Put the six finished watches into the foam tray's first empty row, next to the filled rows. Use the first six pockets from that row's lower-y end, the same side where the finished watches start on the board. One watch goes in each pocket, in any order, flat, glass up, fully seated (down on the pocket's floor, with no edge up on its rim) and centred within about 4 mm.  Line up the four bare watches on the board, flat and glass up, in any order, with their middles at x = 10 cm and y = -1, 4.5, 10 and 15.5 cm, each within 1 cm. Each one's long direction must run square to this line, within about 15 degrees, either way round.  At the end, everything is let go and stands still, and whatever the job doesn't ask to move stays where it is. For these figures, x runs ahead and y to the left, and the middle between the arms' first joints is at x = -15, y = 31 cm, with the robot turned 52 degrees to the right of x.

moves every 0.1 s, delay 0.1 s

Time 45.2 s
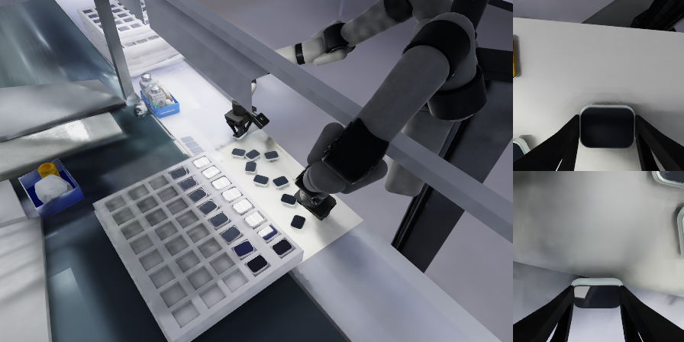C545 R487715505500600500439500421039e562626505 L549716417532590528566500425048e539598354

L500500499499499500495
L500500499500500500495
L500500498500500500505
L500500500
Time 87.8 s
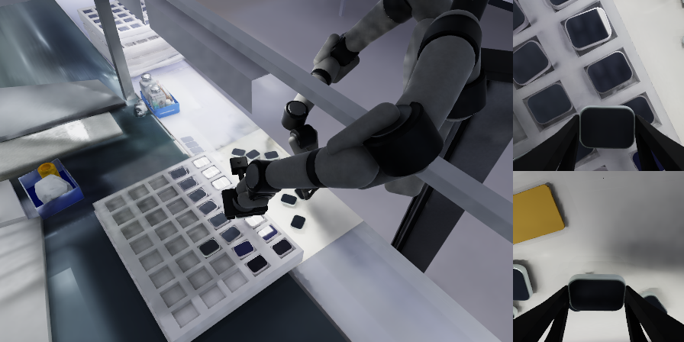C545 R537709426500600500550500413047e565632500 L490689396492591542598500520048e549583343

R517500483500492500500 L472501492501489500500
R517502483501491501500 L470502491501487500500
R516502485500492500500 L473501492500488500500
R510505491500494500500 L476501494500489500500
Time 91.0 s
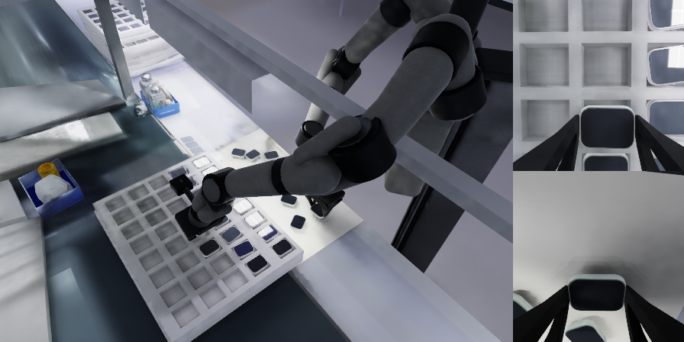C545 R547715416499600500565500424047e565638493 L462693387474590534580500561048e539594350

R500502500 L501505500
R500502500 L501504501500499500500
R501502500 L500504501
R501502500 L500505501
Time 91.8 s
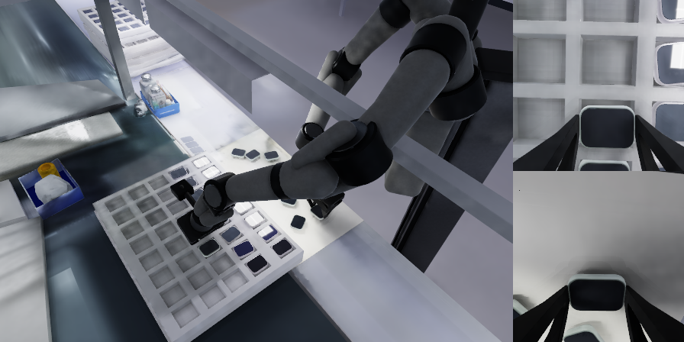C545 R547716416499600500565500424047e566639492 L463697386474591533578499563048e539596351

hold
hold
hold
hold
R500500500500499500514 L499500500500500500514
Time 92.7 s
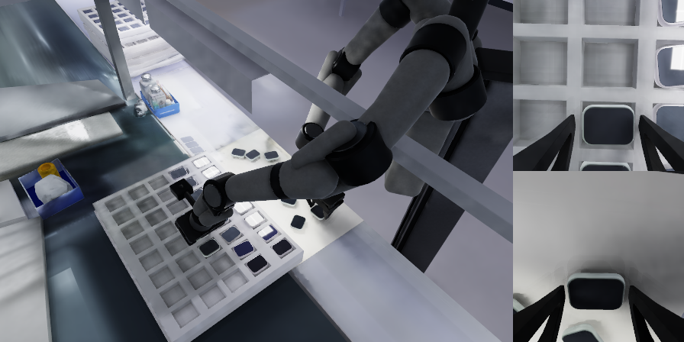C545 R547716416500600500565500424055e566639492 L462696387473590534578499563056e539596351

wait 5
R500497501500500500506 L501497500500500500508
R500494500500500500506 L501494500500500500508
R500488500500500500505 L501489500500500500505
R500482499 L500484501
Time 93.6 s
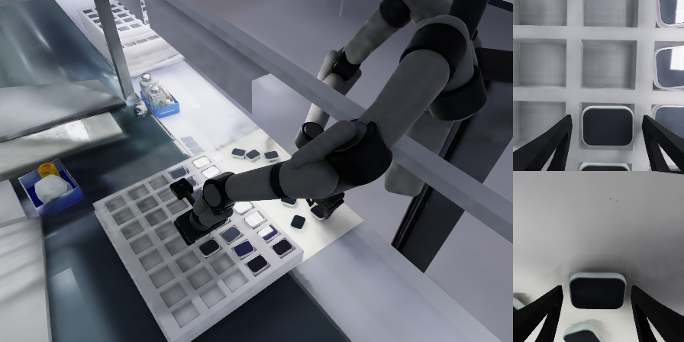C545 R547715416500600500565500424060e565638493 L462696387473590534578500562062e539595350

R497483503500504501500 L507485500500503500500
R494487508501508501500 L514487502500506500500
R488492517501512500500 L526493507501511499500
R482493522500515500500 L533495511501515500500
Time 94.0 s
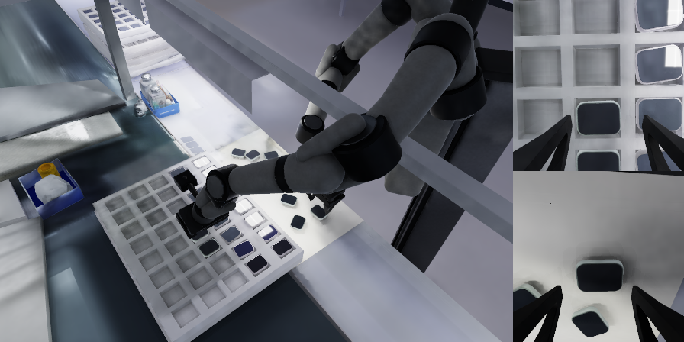C545 R546710417500600500561500420061e565635495 L466691389475590535582501557062e541591349

R487496517501511500500 L523496507501510500500
R490498516501510500500 L522497506501509500500
R486498518500513500500 L528497509501513500500
R486498519500513500500 L531498510501513499500
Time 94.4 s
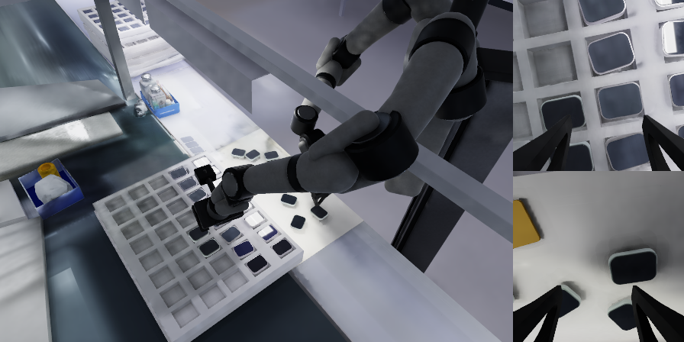C545 R540709424499600500546500411061e567633501 L476690392480590540591501542062e545588346

R486500521500514500500 L529498509501512500500
R485498520499515500500 L532497510501514500500
R486498518499513500500 L529497510501512499500
R488499518500513499500 L528497510501512499500
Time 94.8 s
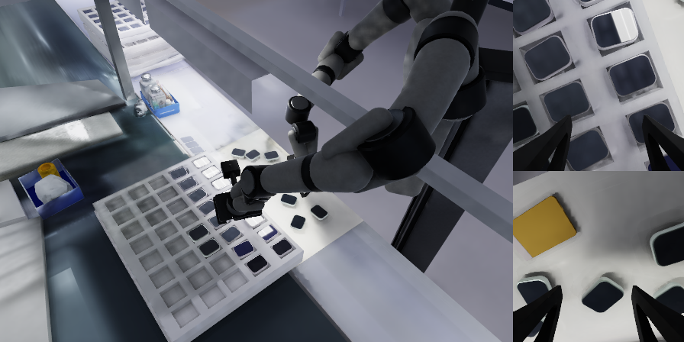C545 R533709433499600501528501404061e570632506 L489691397489589543597500524062e548585343

R486498518499514499500 L532497511501514500500
R485498518500513500500 L530498509501512500500
R487500519500513500500 L529498509501512499500
R486500520500515500500 L532497510501515499500
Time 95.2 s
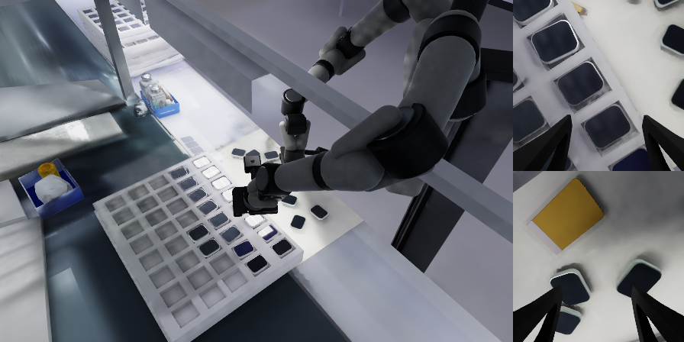C545 R527708440499600501510501401061e572630510 L500691401497589545600501506062e551583342

R486499519500513500500 L530497511502513499500
R488500519499513499500 L530498510501512499500
R486501521499515499500 L532498510501514500500
R486501521500514499500 L529497510501512499500
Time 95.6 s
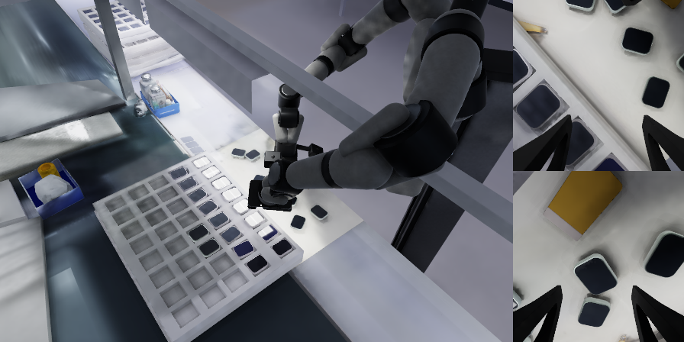C545 R521708448499600500492500400061e574629512 L512691405506588546599501487062e553581341

R488501519500514499500 L529498510501512499500
R486501520500515499500 L532498511501514500500
R487501520500513499500 L531499510501513499500
R487502521500514499500 L529502510501513499500
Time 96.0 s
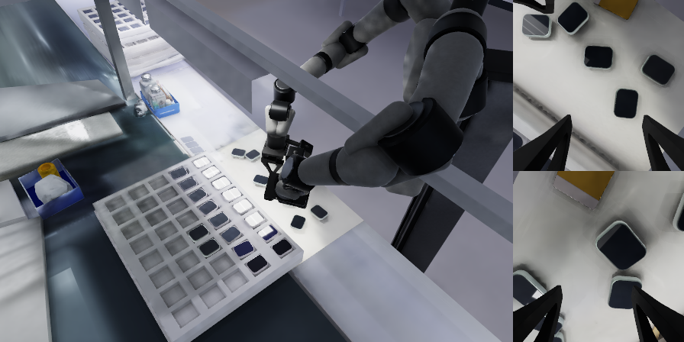C545 R514708455499600500473500404061e575629514 L524691409514588545595501469062e554580341

R486501521500515499500 L532504512501514499500
R488501520501513499500 L531504512501513498500
R488501521501514499500 L529509512501513498500
R486501521500516499500 L530515511501515499500
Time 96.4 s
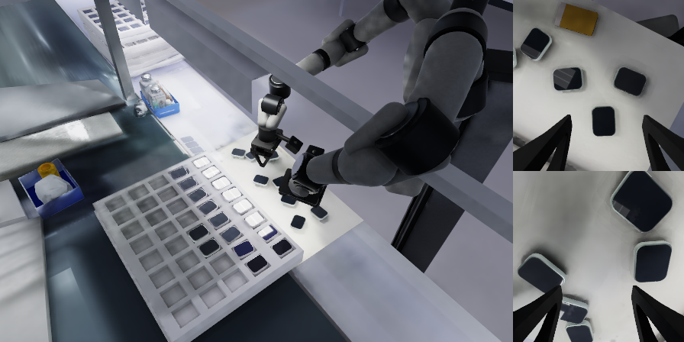C545 R508708463499600500455499411061e576629515 L535693412522588543588501453062e553582342

R487501521500513499500 L529515510501513498500
R490503519500512499500 L521518508501511498500
R491504516500512499500 L512520505501511500500
R491503515500510499500 L510520504500509500500
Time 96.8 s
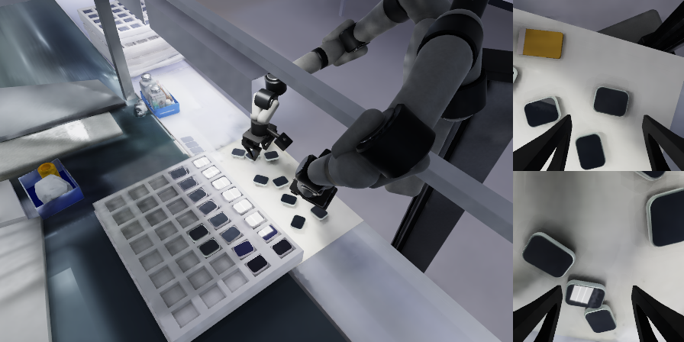C545 R503708471499600500440499420061e576629515 L545699415532587538577500437062e548586345

R493502511500508499500 L510515505501507499500
R496501506500506499500 L506509504501505500500
R498503502500505499500 L503508502501504500500
R499505502500505499500 L501508502501503500500
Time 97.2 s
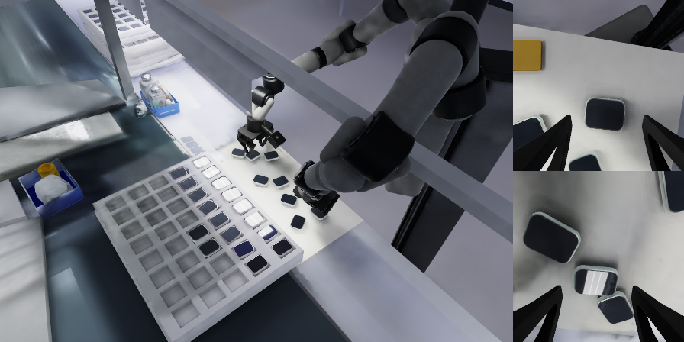C545 R500709475499600501432500427061e576629515 L548705416536587535571499429062e544591348

R499506504500504499500 L500509501500503500500
R499504503500503499500 L501506502501503500500
R499503502499503500500 L500505502
R498502501499503500500 L501505501500502500500
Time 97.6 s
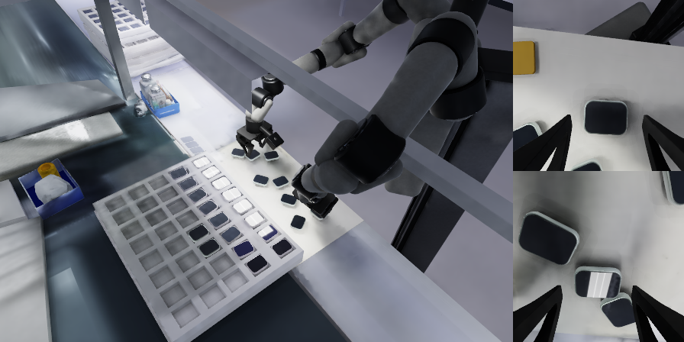C545 R499711477500600501429500430061e576630515 L548708416537586534568500426062e542594350

R499503502500503500500 L500505502
R498503502500504500500 L501504502501502500500
R499502501 L500504501500502500500
L500502500
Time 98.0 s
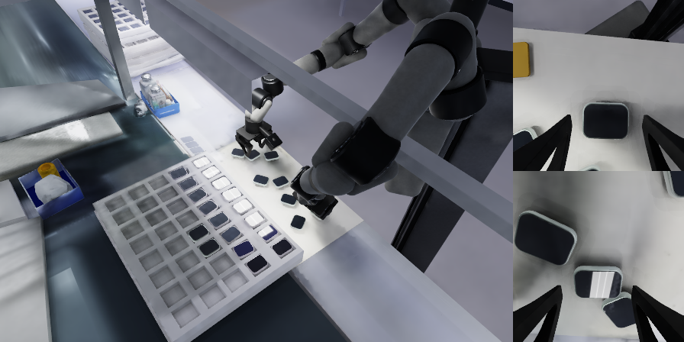C545 R499712477500600500426500432061e576631514 L548710416538586533566500425062e541595351

hold
hold
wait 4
R499502500 L500501500
R499504500 L500503500
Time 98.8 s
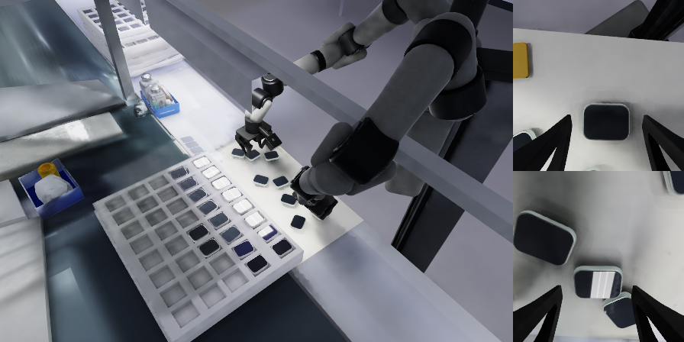C545 R499712477500600500426500433061e576631514 L548711417538586533565500424062e541596351

R500505499 L500505500
R500505498 L500506500
R499505498 L500506500
R499503499 L500504501501501500500
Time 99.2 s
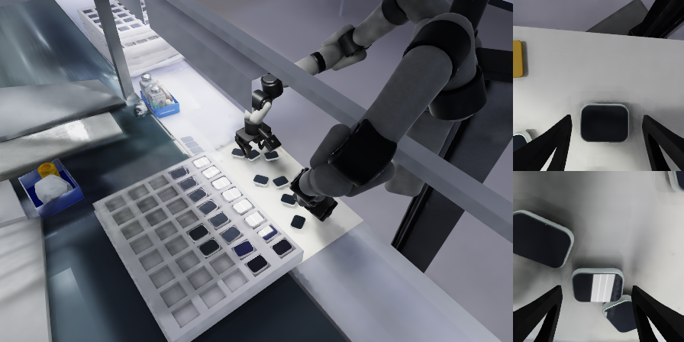C545 R498714478500600500425500434061e576632514 L549712416539586532565499424062e541597351

R500503499 L499504501
R500503499 L499504502
R500505499 L500506502
R500505499 L501506502
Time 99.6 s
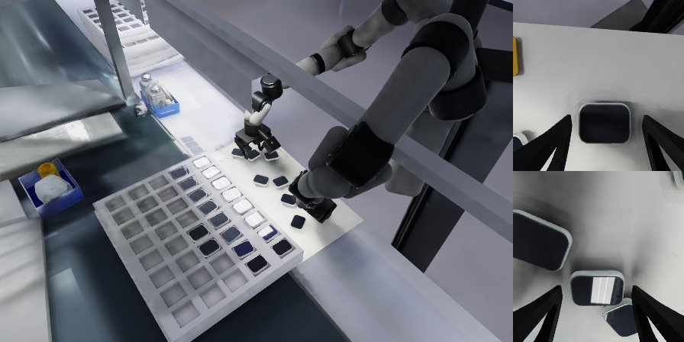C545 R498715478500600500425500434061e576633513 L548714416539586532564499424062e540598352

R500505498 L500505502
R500503498 L499503502
L499501501
hold
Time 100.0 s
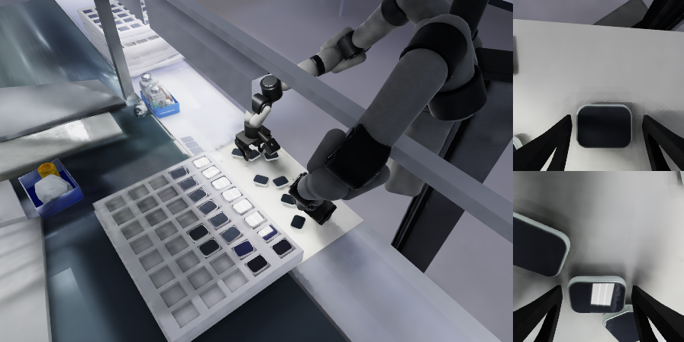C545 R498717478500600500425500434061e575633512 L549716416539586532564499424062e540600352

hold
hold
hold
hold
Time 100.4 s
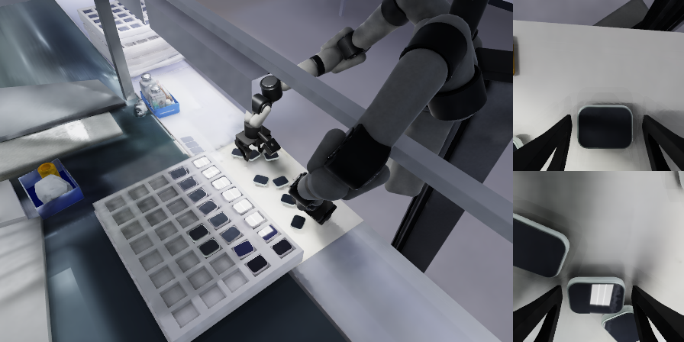C545 R498717477500600500425500434061e575633512 L548716416539586532564499424062e540600352

R500500500500500500479 L500500501500500500480
R500500500500500500479 L500500500500500500480
R500500500500500500489 L500500500500500500489
R500500500500500500494 L500500500500500500495
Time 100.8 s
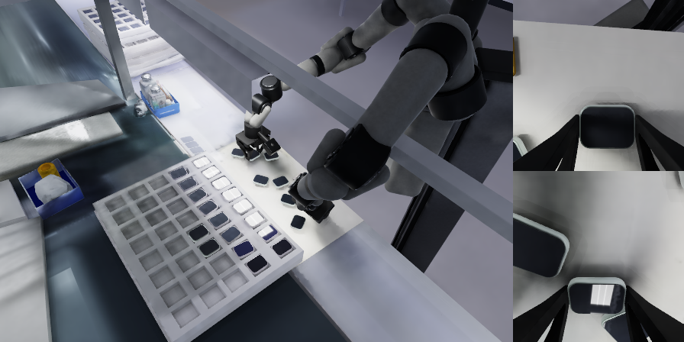C545 R498717477500600500425500433047e575633512 L548716416539586532564500424048e540600352

R500500500500500500494 L500501500500500500495
R500500500500500500494 L500500500500500500495
R500500500500500500504 L500500500500500500505
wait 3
R500497500 L500497500
R500493500 L500494500
R500487500 L500489500
R500482499 L501485501
R502482499501497500500 L500482498499496500500
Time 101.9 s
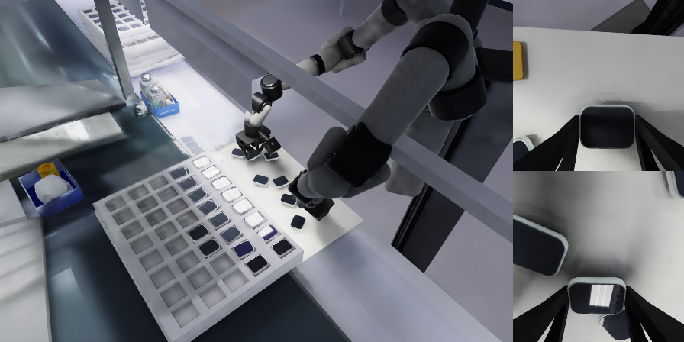C545 R498715476500600500426499433047e576633513 L548714417539586533564501423048e540599352

R505485496501493500500 L499480497499492499500
R513489487500488499500 L494472496499488499500
R519491480500484499500 L489467495499486500500
R513494486500490499500 L492477496499491500500
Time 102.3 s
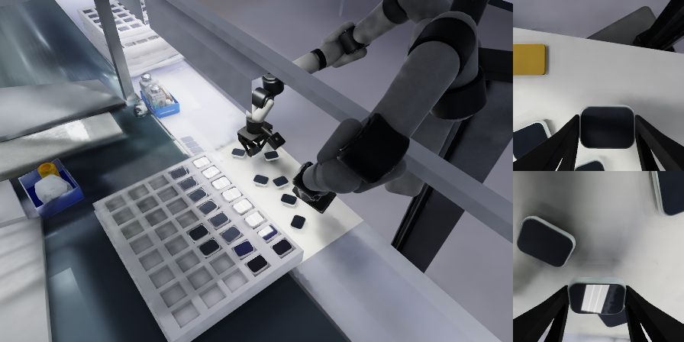C545 R501709473499600500434499424047e576630515 L547704418535586538572501431048e544591348

R512496487500490500500 L486482494499490499500
R516498484501487500500 L481478493499487498500
R516498482500487500500 L481479494499489500500
R516498482500487500500 L475483494499488500500
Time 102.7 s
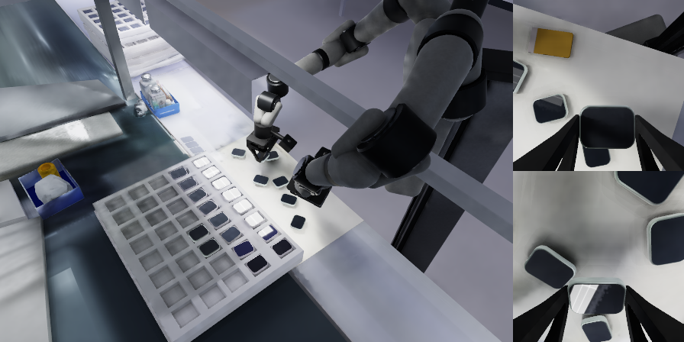C545 R507709466501600500448500415047e577629515 L540696416529586542582501443048e549585344

R516497480500485501500 L473486493499486498500
R514497480500487501500 L476490492499489499500
R514498481500488500500 L473494490499488499500
R516497479500485500500 L469495490499486499500
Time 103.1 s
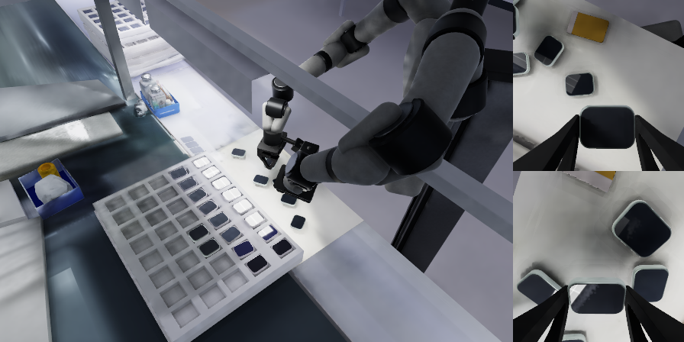C545 R514709460501600500464500407047e577629515 L530691415521586547590501456048e552582343

R514496479500487501500 L473496491499488499500
R514497479500487501500 L475499491499488498500
R516498479500485501500 L471501491500486498500
R515497480500487500500 L473500492500489499500
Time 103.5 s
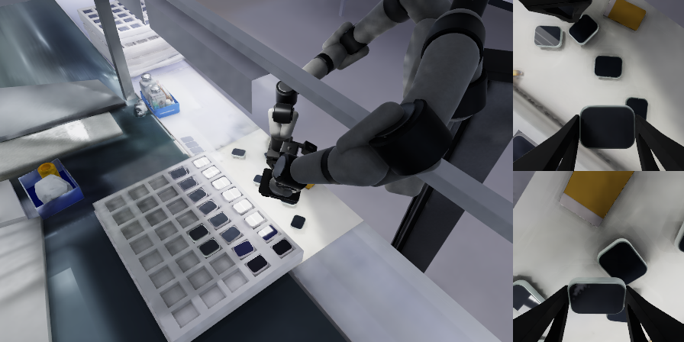C545 R520709452500600501482501402047e576630514 L518690412513586549596501473048e552582343

R515496479499487500500 L475500493500489499500
R516497478500485501500 L470501493499486499500
R514497480500487501500 L473500494499488500500
R515497479499487501500 L474500496500489499500
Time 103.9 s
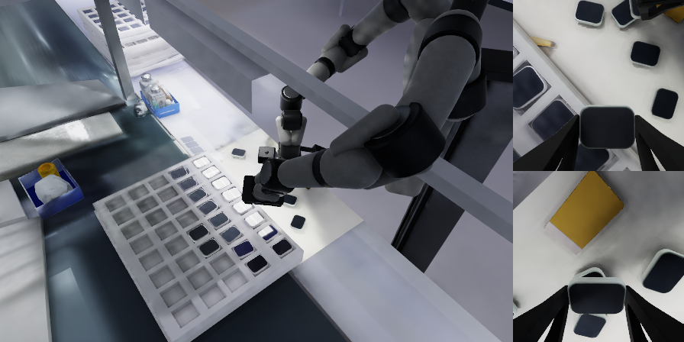C545 R526709444501600500502500400047e574630512 L505690408504586550599501490048e550583343

R516497479500485501500 L470500494501486499500
R516497480500487500500 L473500494500488500500
R514496478499487500500 L474500495500489499500
R515497479500485501500 L470501495501487498500
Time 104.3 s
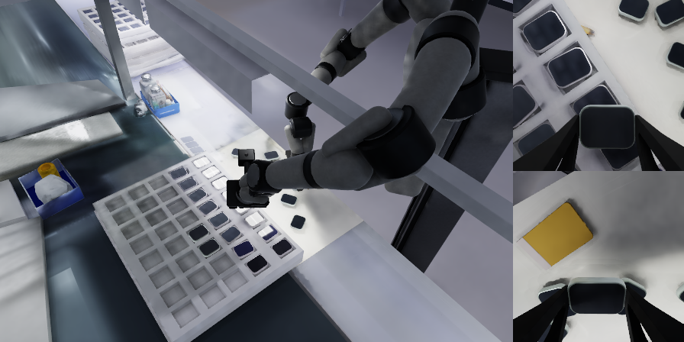C545 R533709436501600499520499402047e572632508 L494690406496586550600501506048e548585344

R514498481500487501500 L473500495500489500500
R515499481500487501500 L474500495500488500500
R516499480501485501500 L471501495501486499500
R516499481501487500500 L473500495500489499500
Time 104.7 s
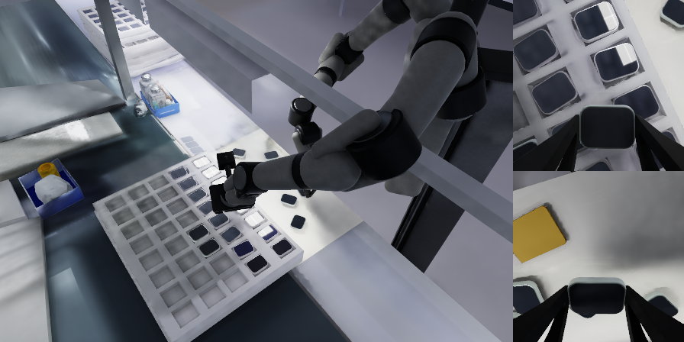C545 R539709428500600499539499408047e569633504 L482690403488586549597501524048e545588346

R513500482500488500500 L474500495500489499500
R515502481501486501500 L470501496501487499500
R516501482500487500500 L475501496501489499500
R510503487500491500500 L479501497500490499500
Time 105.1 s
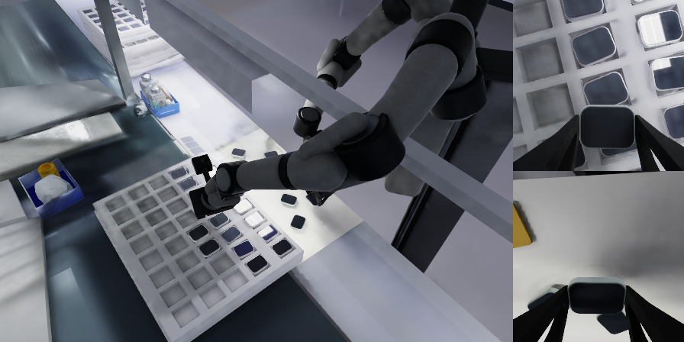C545 R545709421500600499556499417047e567634499 L469689401479586546592501539048e541591349

R504506494500494501500 L480501497500490499500
R506507495500494500500 L480500498501491499500
R508505494500495499500 L485500499501493499500
R504503495500497500500 L490501499500495499500
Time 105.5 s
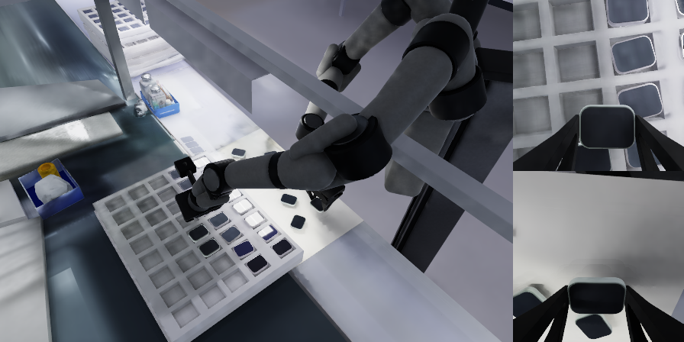C545 R547711418499600500563500423047e566636496 L460689399474586543586501551048e538594352

R502503497 L492502500501496499500
R502505499 L493502500501496499500
R503505500 L494503499501496499500
R503504500 L496502500500497499500
